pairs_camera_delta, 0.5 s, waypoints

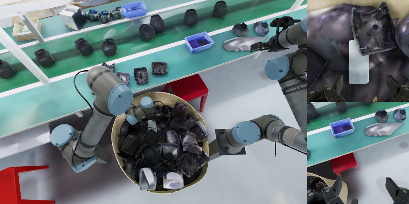R 539 -261 874, -1 -4 100, 100 -1 0, 88. L -8 149 1323, 11 47 88, 99 -16 -4, 88. Camera 1098, 0 -43 -90

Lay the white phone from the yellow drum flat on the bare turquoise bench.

L: position x=-8 y=+19 z=+24 rotation rx=-0.2 ry=+0.0 rz=-0.1
